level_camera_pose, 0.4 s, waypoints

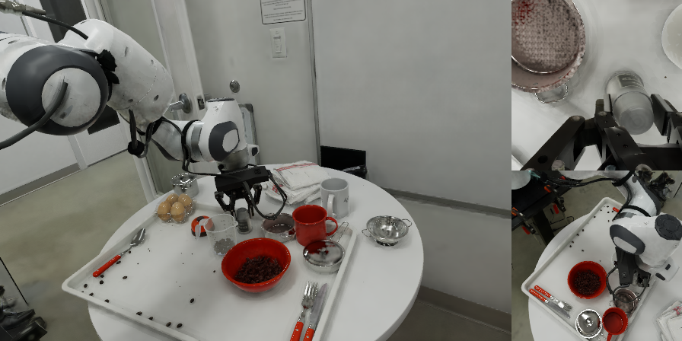R -113 521 809, 0 100 0, -98 0 -20, 38. Camera 576, -6 43 90, 99 14 0
R472630452500600500402500480038

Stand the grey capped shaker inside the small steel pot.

R471620452499600500402499479000
